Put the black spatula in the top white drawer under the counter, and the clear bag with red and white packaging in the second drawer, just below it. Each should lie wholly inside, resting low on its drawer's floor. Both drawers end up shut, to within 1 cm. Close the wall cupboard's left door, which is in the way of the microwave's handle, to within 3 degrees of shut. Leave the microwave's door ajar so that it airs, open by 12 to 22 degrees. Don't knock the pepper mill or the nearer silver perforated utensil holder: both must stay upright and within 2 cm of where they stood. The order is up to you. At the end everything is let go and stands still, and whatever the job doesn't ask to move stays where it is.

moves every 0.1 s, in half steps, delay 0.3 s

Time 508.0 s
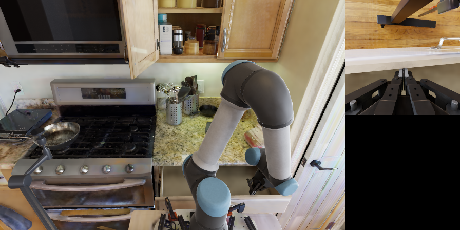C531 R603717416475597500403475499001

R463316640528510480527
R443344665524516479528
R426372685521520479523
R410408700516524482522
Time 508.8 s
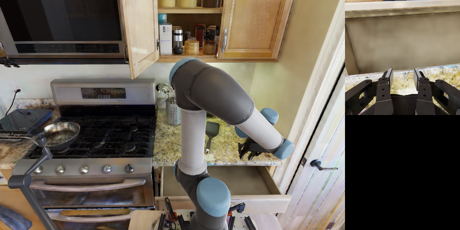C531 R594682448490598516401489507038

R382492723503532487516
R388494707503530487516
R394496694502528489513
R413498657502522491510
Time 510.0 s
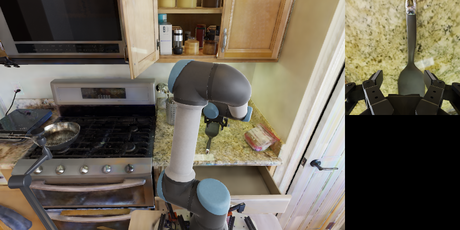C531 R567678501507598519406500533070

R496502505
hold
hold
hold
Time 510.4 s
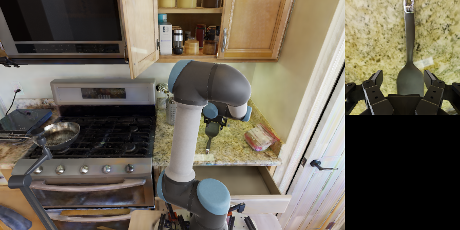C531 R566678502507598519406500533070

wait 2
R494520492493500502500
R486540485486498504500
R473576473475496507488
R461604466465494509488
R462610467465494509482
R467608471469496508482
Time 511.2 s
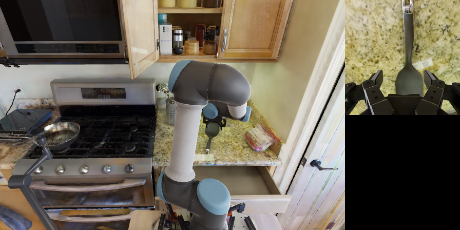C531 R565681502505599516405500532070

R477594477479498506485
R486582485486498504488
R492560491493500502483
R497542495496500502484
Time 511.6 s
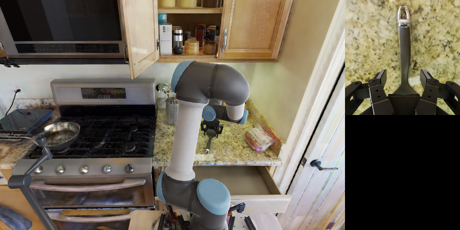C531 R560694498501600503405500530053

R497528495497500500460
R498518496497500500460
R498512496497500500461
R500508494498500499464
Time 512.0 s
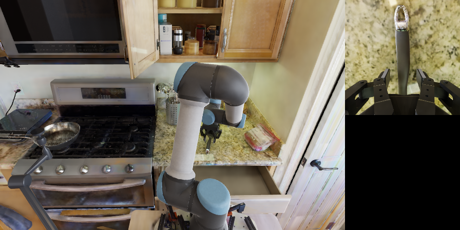C531 R560701497500600501405500530039

R500506494500500500475
R500504494500500500478
R500506494500500500478
R500506494499500502478
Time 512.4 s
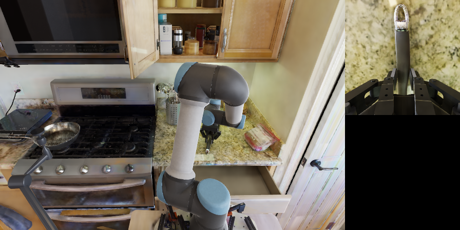C531 R560702497500600500405500530022

R498506493
R498504493
R498488493
R498472493
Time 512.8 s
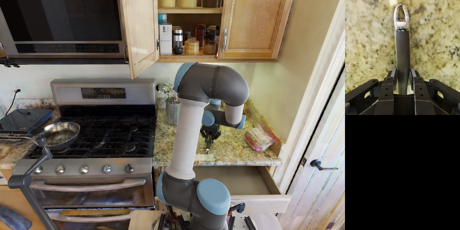C531 R560702498500600501405500530022

R502446489497496500490
R506424487498492499490
R521424467498474499490
R535430448500456500490
R557446417500428500490
R573464389500406500490
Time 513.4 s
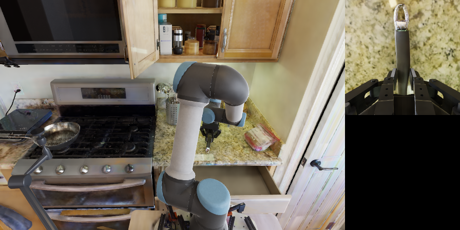C531 R559696496500600500404500528022

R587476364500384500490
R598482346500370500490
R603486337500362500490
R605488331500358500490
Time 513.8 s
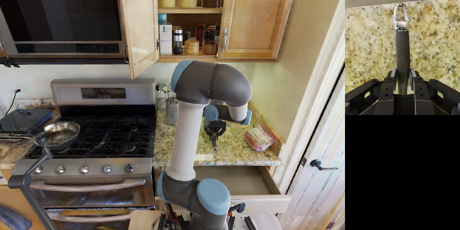C531 R566690486500600500400500497022

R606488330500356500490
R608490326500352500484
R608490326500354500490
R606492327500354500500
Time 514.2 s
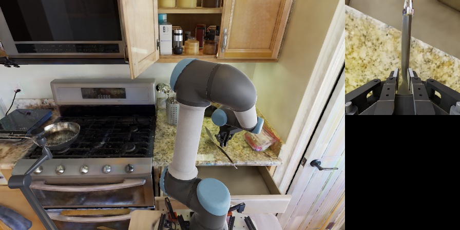C531 R578688469500600500416500446010

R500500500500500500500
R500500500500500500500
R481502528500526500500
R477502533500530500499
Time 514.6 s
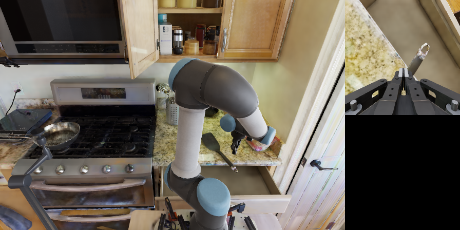C531 R589687453500600500452500412001

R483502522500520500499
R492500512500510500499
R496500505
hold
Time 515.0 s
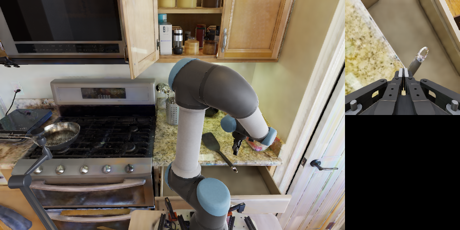C531 R587687455500600500445500417001

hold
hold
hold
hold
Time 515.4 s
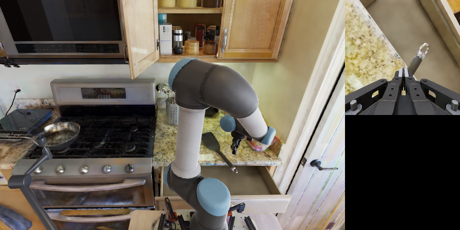C531 R587687456500600500443500418001

R493500505502510501540
R486500509503520503540
R470500519506544505540
R457502528509562508540
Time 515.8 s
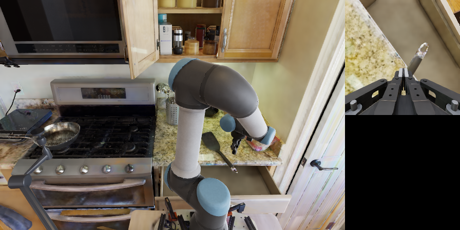C531 R586687456500600500443500418001

R446502535511576509540
R440502538512584511533
R444502533511576509522
R452502527509566508521
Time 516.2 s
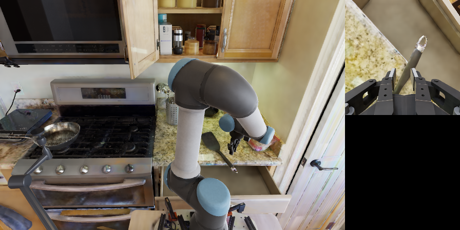C531 R583687459498600503428501430040

R466502518506544505513
R478500510505528504505
R488500505503514503500
R493500502502508501500
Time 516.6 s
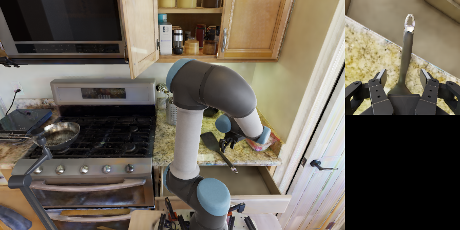C531 R577687463496600508411500455062

R496500499
R497500497
R497500497
hold
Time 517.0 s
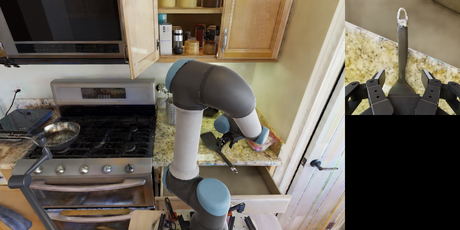C531 R576687464496599509408500461062

hold
hold
hold
hold
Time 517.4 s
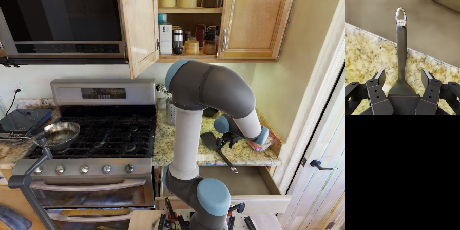C531 R575687463496599510408500462062

R506522490497500500494
R511542481494500498494
R514564475494500498487
R517580472493500496487
R513582476494500498486
R509580484496500499488
R506562490497502500483
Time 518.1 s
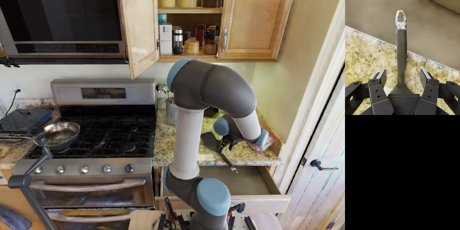C531 R576692462497600508408500461056

R504544493497502500485
R504530495499502502460
R504520495500502500460
R503512497500500500463
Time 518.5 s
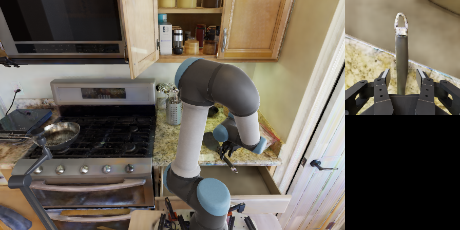C531 R577701460497600507408500461044

R503508497500500500466
R503506497499500502477
R503504497499500502478
R503504497499500502478
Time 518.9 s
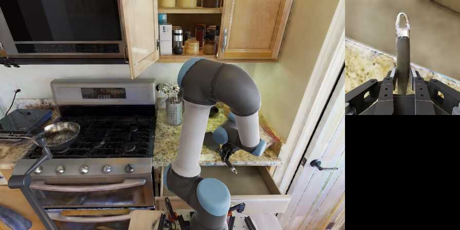C531 R577702460497600507408500461022

R503504497
R503504497
R503504497
R503490497
R503476497
R504452495497498500490
R507432495498496499490
R519432485498480499490
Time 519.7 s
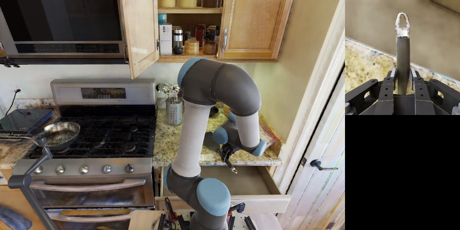C531 R577702460497600507408500461022

R530438475500466497490
R545454457498440496490
R560468444498420496490
R576480426497396495490
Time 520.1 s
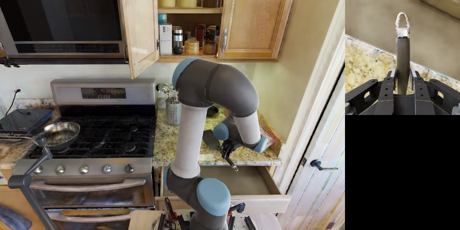C531 R577695458497600506410499457022

R589486410495378493490
R591490405495372493490
R590494403495372493490
R581508414494386495490
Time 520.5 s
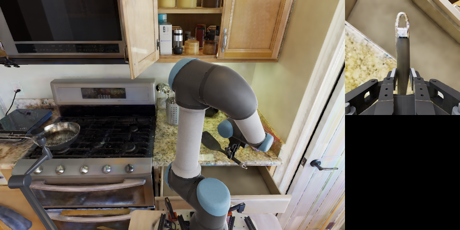C531 R585691452497600504431501428022

R572522424495400496490
R557558441495422496490
R545588454497442497490
R532630470498462499490
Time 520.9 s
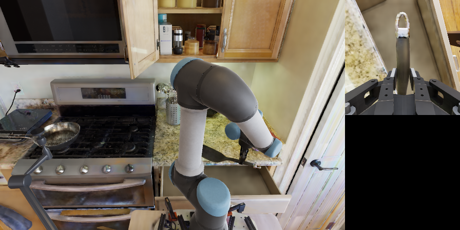C531 R595691441499600501475501403022

R521662479498478499490
R515682486498488499490
R511692491
R508680491
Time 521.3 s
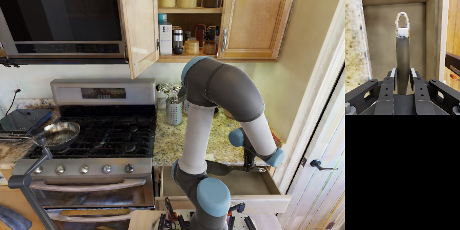C531 R600702436500600500499500400022

R507666492
R504640493
R502618494
R502594494
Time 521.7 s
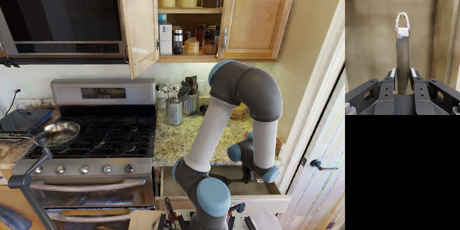C531 R601724436500600500501500400022

R503576497
R503554497499502502520
R504536498499502502520
R504522498500502500520
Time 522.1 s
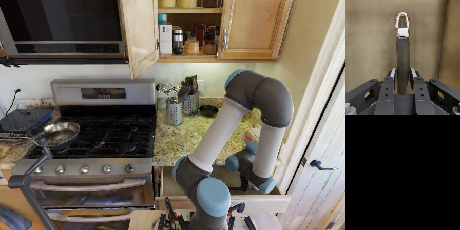C531 R601738435500600500501500400022

R504514498500502500520
R506508500500502500517
R506506500
R504504498
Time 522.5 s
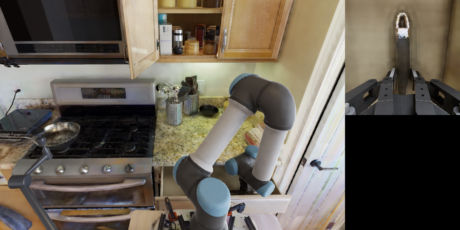C531 R601741435500600499501499400040

R504502498
hold
hold
hold
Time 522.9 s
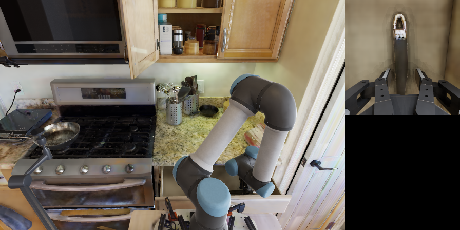C531 R601742435500600499500499400042

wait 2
R501478498
R504458498
R511412496
R517372496
R522350490500504500500
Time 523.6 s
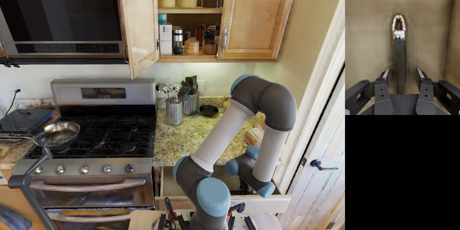C531 R602741435500600499500499400042

R524340484500512503500
R528368468499532507494
R531396455501552511494
R540426436500584516485
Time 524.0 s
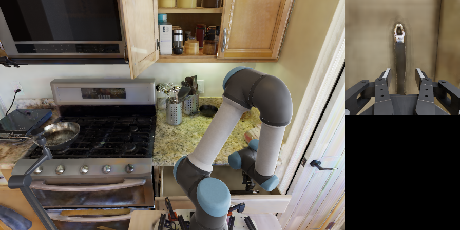C531 R604727434500600499499499400042

R547446419500608521485
R555458404499630526481
R560464395499642528482
R562466390501650530481
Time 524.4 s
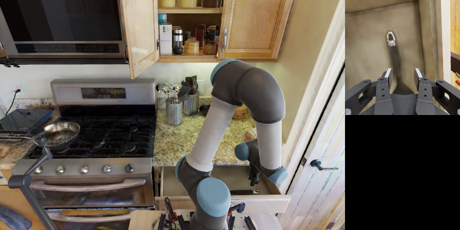C531 R608715428494600500475498403036

R563468388499654531483
R561472394499646528482
R557476401498636527485
R550504416499612523488
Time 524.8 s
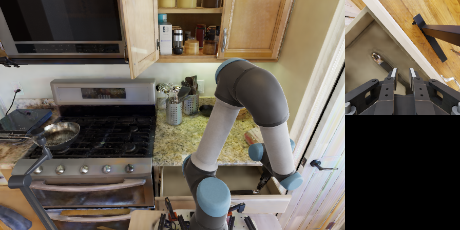C531 R615711416483598506425492434018

R542530431500592518490
R531572450499562513500
R522606466501540508500
R513606482502522504500
